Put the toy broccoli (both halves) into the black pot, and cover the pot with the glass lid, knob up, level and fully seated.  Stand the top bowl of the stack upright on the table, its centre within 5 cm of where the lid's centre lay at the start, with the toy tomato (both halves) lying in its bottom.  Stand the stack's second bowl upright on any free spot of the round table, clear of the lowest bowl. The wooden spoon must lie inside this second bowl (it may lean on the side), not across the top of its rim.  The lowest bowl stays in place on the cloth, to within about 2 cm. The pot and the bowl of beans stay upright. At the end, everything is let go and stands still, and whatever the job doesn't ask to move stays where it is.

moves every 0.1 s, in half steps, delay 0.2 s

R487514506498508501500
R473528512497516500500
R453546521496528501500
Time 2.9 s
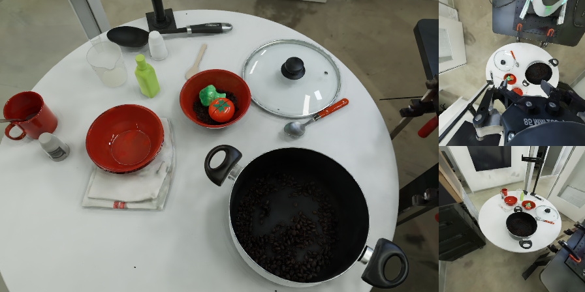C563 R579536330485597518506519402088e710478311

R436560530494536499500
R438556528494534499500
R432562531494536499500
R428562529494538499500
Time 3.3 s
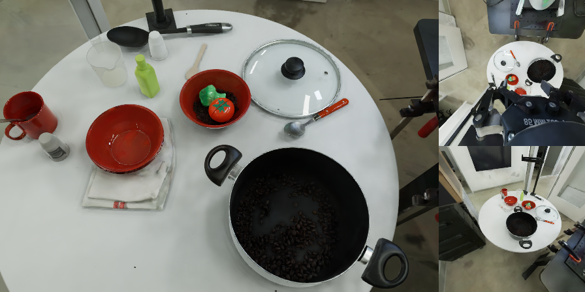C563 R575541332486597517495517402088e705474310

R431556526494538499500
R427558527494540499500
R419558528493540501500
R422552526493538501500
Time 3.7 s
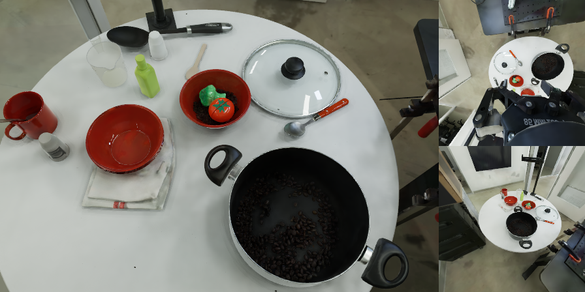C563 R568551336489598517478514404088e693466308

R420556525492540499500
R417560528492542499500
R420556525492538499500
R417560528492540499500
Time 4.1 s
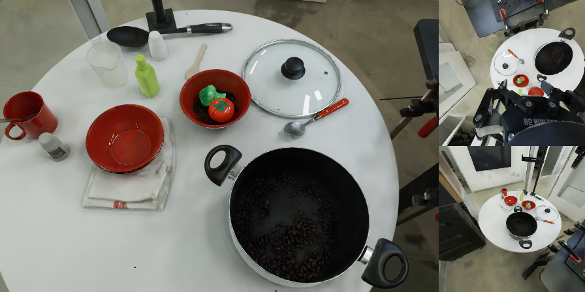C563 R559559340491598516461512409088e678459309

R414562528490540501500
R420558525493538501500
R415562526493540501500
R414564528493542501500
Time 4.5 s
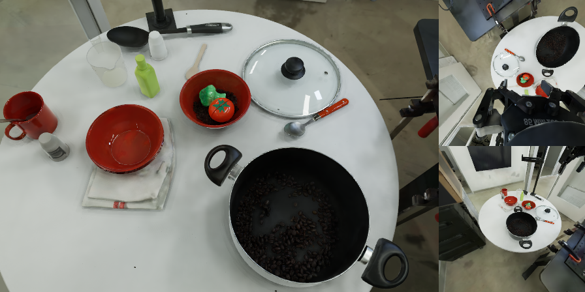C563 R551567344495599515444509417088e662455312

R418560527493538501500
R416564531493538501500
R413566533494540502500
R419560531494538502500
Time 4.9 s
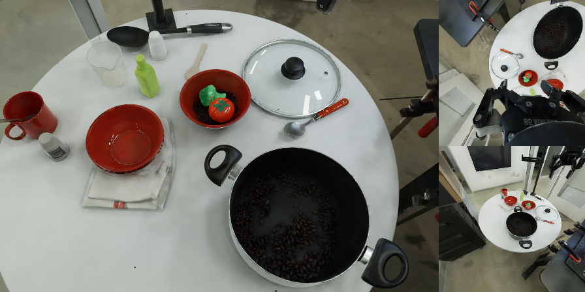C563 R542576347497599512430506429088e646455316

R418564532494538502500
R415566535496540501500
R419560534496536501500
R417564535496536501500
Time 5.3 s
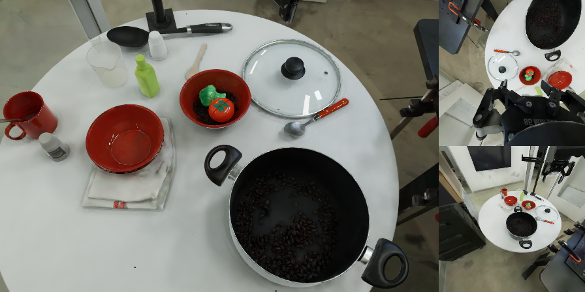C563 R533585351499600508418504443088e633458322

R416568539497538503500
R420566538497538503500
R420572538497536503500
R419576537497536503500
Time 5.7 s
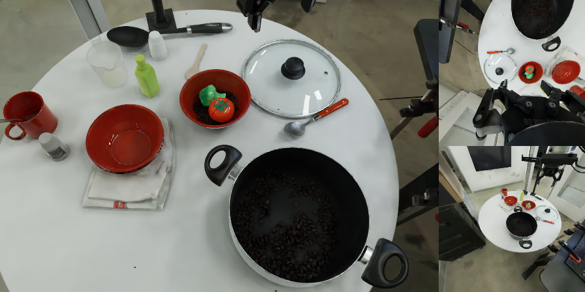C563 R524594354500600506409503459088e620462327

R417580535496536501500
R432560528497528503500
R434564524497526503500
R434568521495526504500
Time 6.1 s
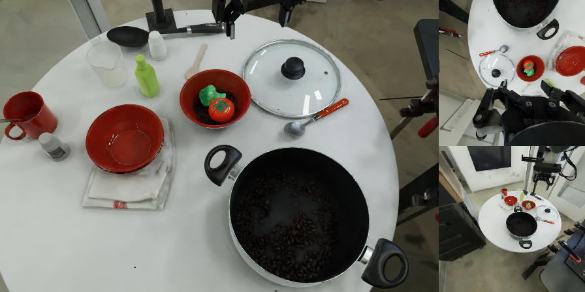C563 R516604359501600504403502474088e609469332

R430576522495528504500
R439562517495522504500
R440570519497520503500
R442576517497518503500
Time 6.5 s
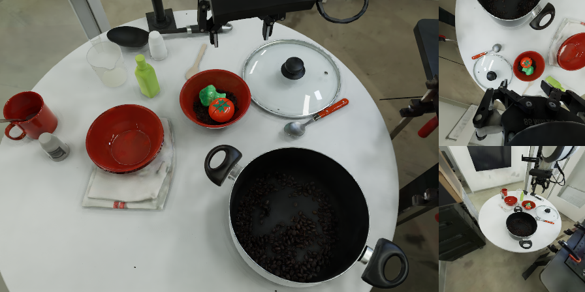C563 R510613362501600502401502485088e601477336

R440582519498520504500
R448570515498516504500
R452566514500512503500
R458558512500510503500
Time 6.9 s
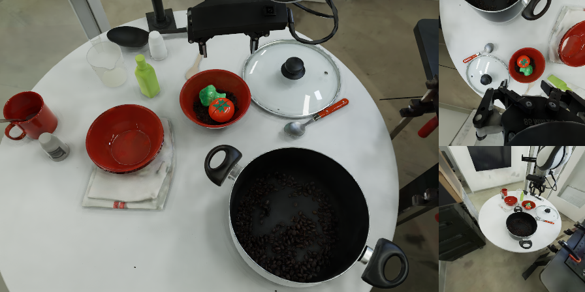C563 R505623364501600501400502493088e593485338

R459550511500508503500
R464544510500508503500
R468534508500506503500
R470530507501506504500
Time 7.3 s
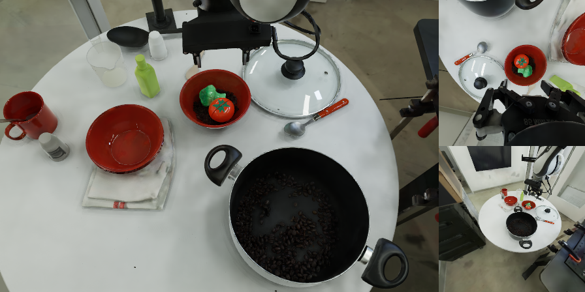C563 R502632365502600500400502496088e589492340

R474526506501506504500
R475524505501506504500
R477522504500506503500
R477522506
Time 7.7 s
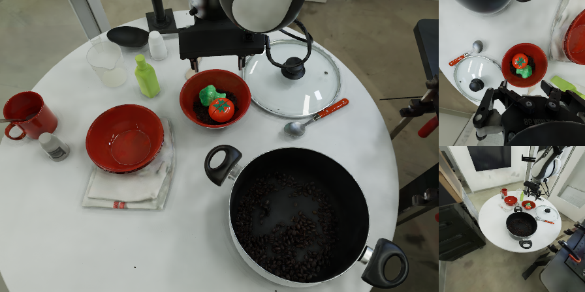C563 R500636366502600500400502497088e586496340

R477520506
R478516505
R480510504
R483506504
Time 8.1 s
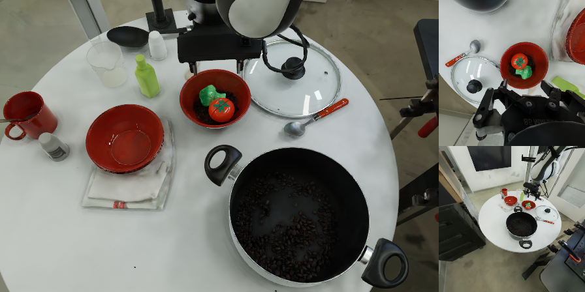C563 R499639366502600500400502497088e585498341

R484504503
R484502503
R486502502
R490502501
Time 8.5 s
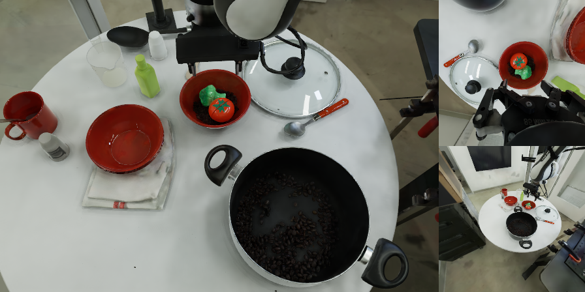C563 R498640366501600500400501498088e584499341

R496502501
hold
hold
hold
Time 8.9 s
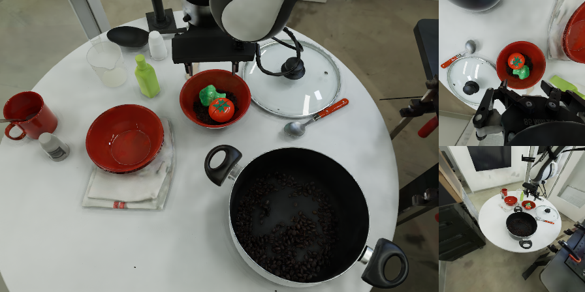C563 R497640366501600500400501499088e584500340

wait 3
R499518498500494500484
R497538497500488500484
R496564495500484500487
R495576497500482500500
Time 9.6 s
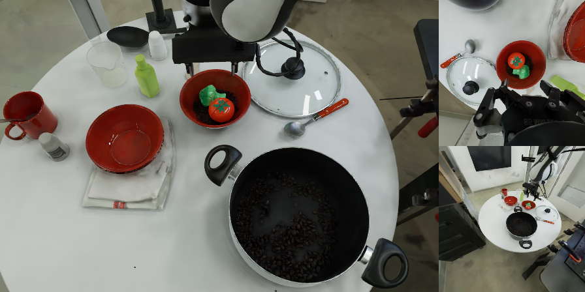C563 R497641367500600500400500499080e583501340

R493574498500484500500
R491564502501486502500
R490550503501488502500
R490540503501490502500
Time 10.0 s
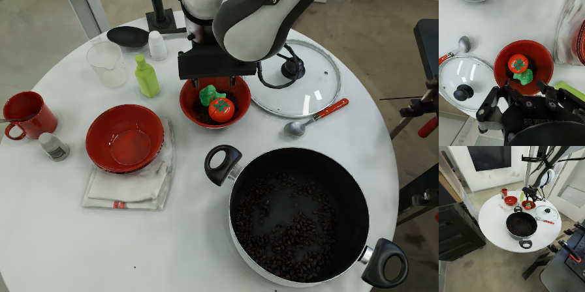C563 R497650366501600499400501495072e581507341

R491528505503492500500
R493522504502492499500
R495520504502492499500
R495520504502492499500
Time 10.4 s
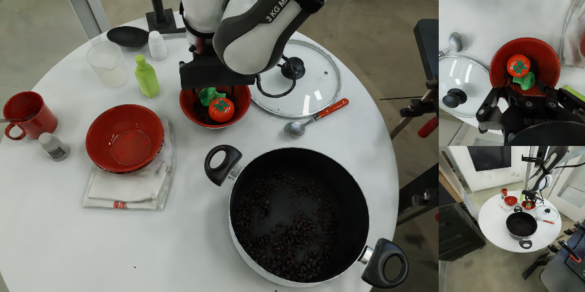C563 R497656366500600499400500493072e579512342

R498518504502492499500
R498518504503492500500
R498518504503492500500
R497514505503492500500
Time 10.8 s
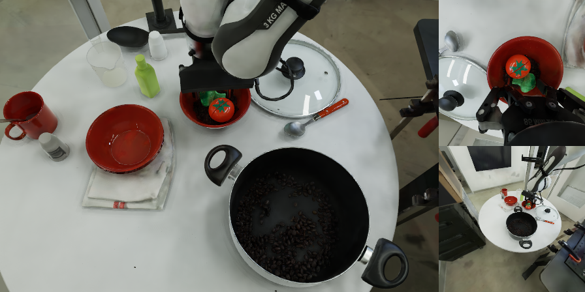C563 R497659365500600499400500493072e579514342

R497510505503492500500
R497506505503492500500
R498502507502492499500
R499502506502492499500
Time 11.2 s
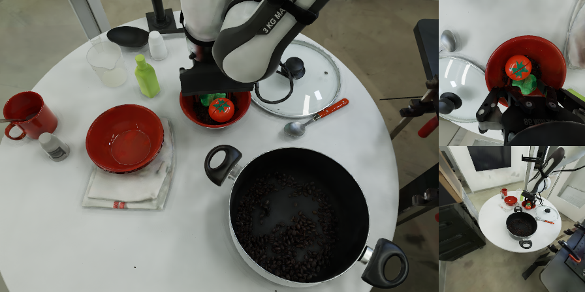C563 R496660365500600499400500493072e578515342

R499502506502492499500
R501502504502494499500
R501502504
hold
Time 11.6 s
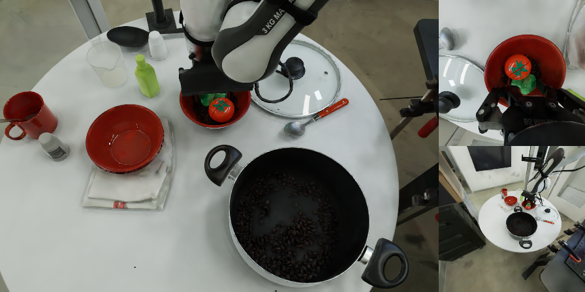C563 R496661366500600499400500491072e578516342

hold
hold
hold
hold
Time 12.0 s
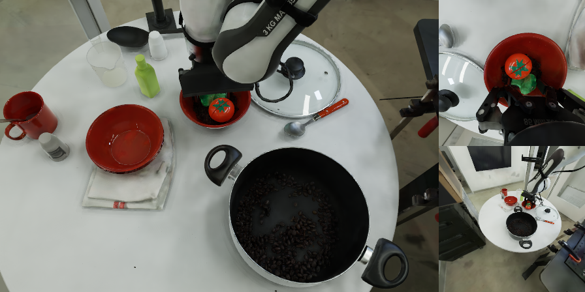C563 R496661366500600500401500490072e578516342

R503498500499500498460
R503498500499500498460
R503498500499500498460
R504500499499500498460
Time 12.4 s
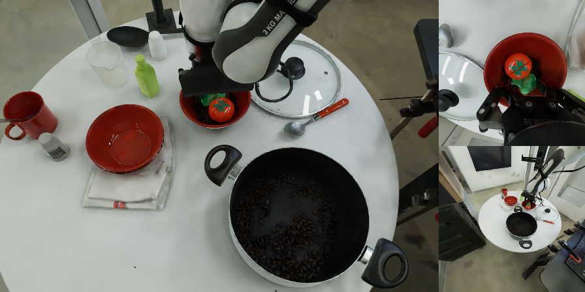C563 R496661366500600500401500490066e578516342

R503500497500500500460
R503500497500500500460
hold
hold
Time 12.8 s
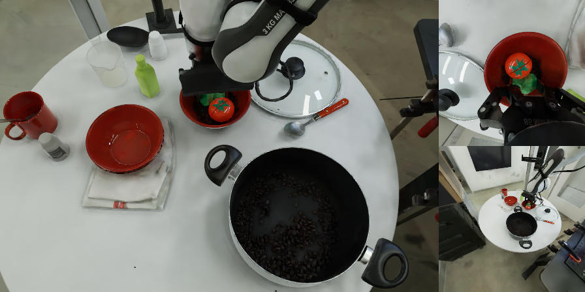C563 R496661366500600500401500489063e578516342

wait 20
R497478500
R497458500
R497420500
R497388500
R501354494
R509334489
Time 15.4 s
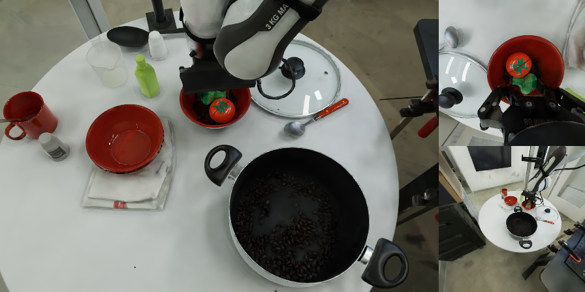C563 R496657366500600500401500489063e579512341

R529336463499498496490
R544344437498496494490
R557390416498494494490
R562428406499492496490
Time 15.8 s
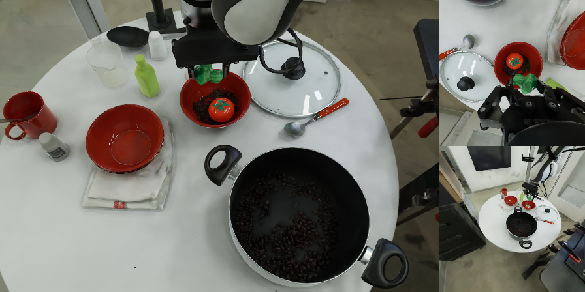C563 R495636364498600501401498488063e585498339

R564460405499492496490
R549478431500494497490
R541484437500494500490
R537486438500494503490
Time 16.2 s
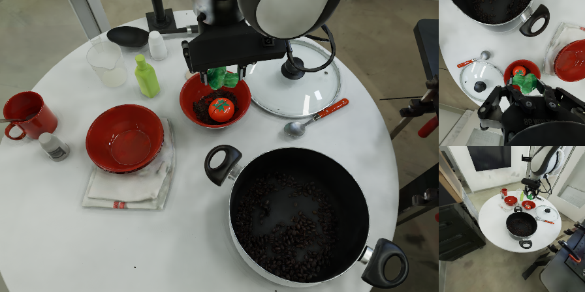C563 R504626351501600500401501483063e591486333

R536486431501494504490
R525484443501494504490
R527482439503494503490
R527482436503494503490
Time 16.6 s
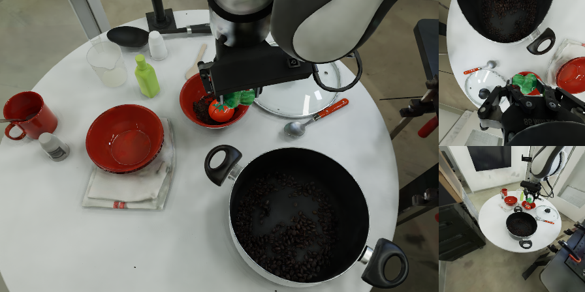C563 R511627340502600499402502479063e594481330

R531482427503492503490
R524482441501494504490
R524482438501494504490
R526482437502494506490
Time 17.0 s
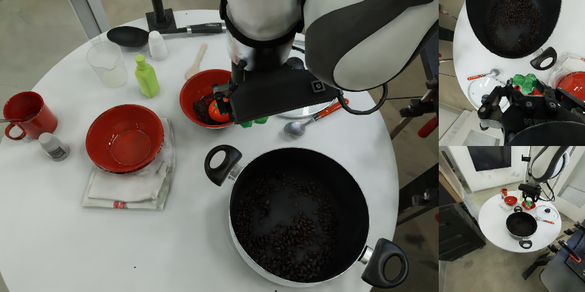C563 R517626330502600499403502475063e597478326

R529484429502494506490
R521484441501494504490
R521484438501494504490
R523484437501494504490
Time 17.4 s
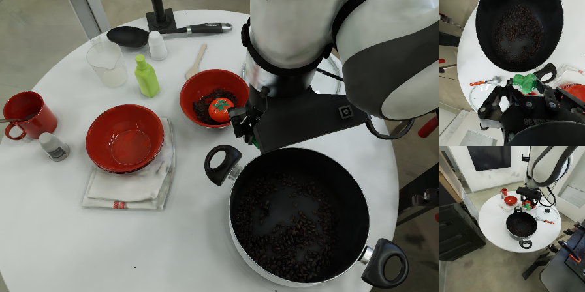C563 R523626319502600499404502470063e599475322

R525484430501494504490
R518486441501494504490
R517498439501494504490
R515512440501494504490
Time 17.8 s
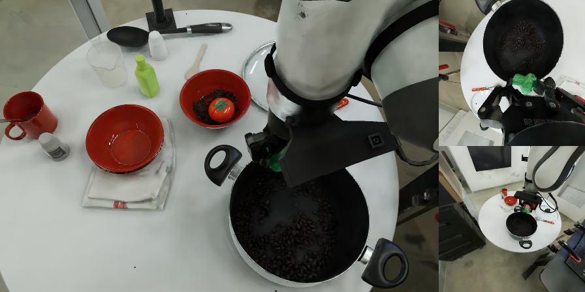C563 R529626309502600499406502466063e601473318

R519524435501494504490
R509520451
R499544464
R488566479
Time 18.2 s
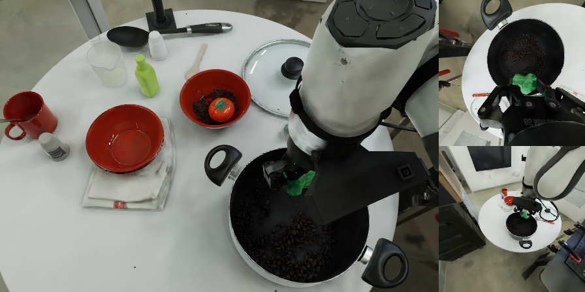C563 R535628299502600499408502462063e602473314

R483590488501500504490
R478580495
R472584497
R463578500
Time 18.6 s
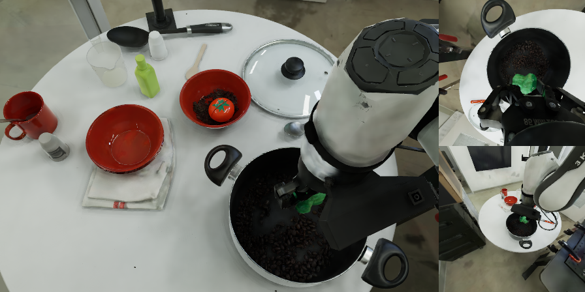C563 R539635295502600499408501461063e598476311

R457574502
R456562503
R457556505504502505490
R457550505504502505490
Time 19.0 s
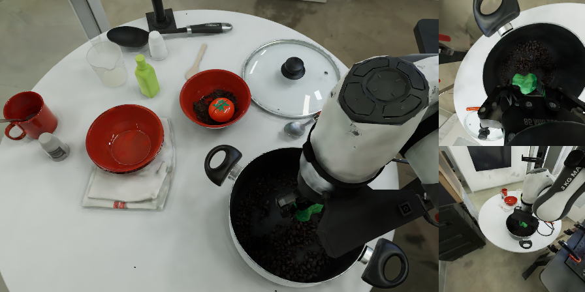C563 R540645294502600499408501460063e592482309

R457544505504502505490
R459540503
R460534505
R460532505504502505490
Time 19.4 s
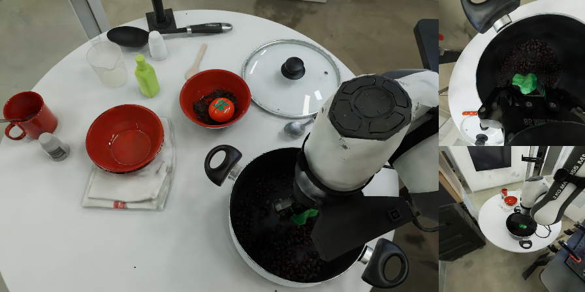C563 R540651294502600499408502461063e588487308

R460530505504502505490
R460530505502502506490
R463530505502502506490
R463526505
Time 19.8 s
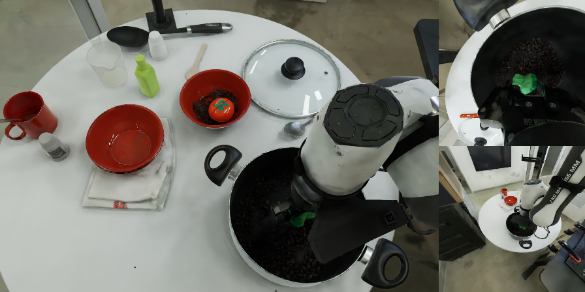C563 R539654294502600499408502461063e587489308

R464520507
R461516506
R461512506
R461512506
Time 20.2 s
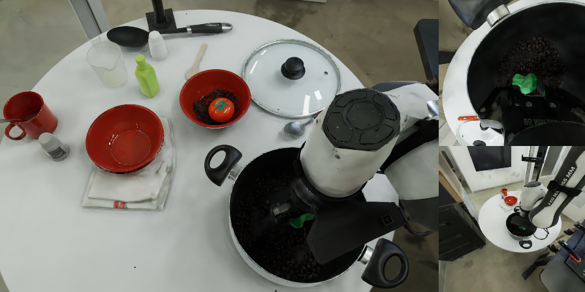C563 R539656294502600499408501461063e585491307

R464512507
R470512504
R478510502
R489506499
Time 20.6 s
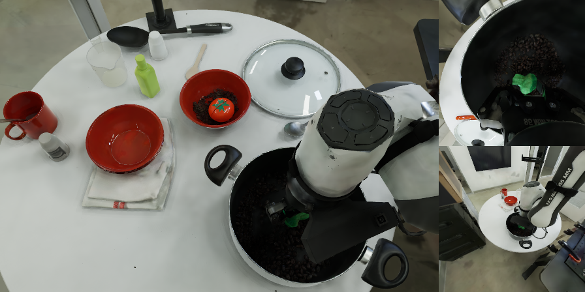C563 R537656294501600499408500461063e585492307

R496502501
hold
R503496500
R503496500
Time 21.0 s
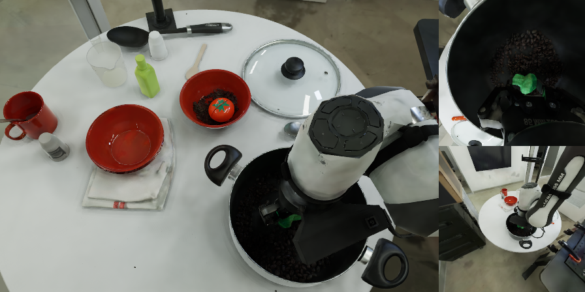C563 R534658294500600500408500461063e584494306

R503496500
R503496500
R503496500
R503496500
R503496500
R503496500
R503496500
R503496500
R503496500
R503496500
R503496500
R503496500
R503496500500500500515
R503496500500500500515
R503498500500500500515
R502498499500500500509
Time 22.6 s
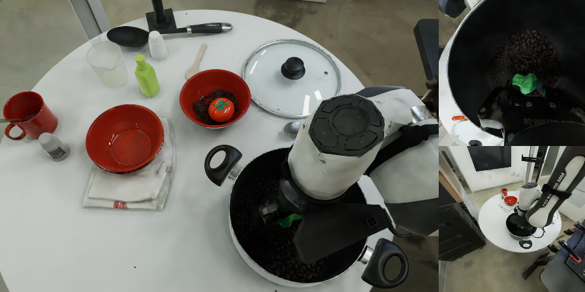C563 R534657295500600500408500461066e584494306

hold
hold
hold
hold
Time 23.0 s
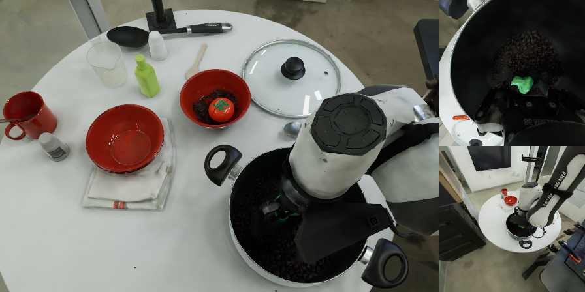C563 R535657295500600500408500461078e584493306

R500482500
R500460500
R500424500
R503394500
R509364505
R515342511501500494500
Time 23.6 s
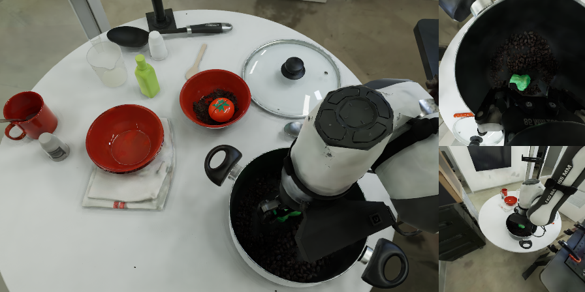C563 R533652294498600500408498461078e587489307

R522346545499500493500
R529356578499498493500
R534400600499498493500
R534442607499498493500
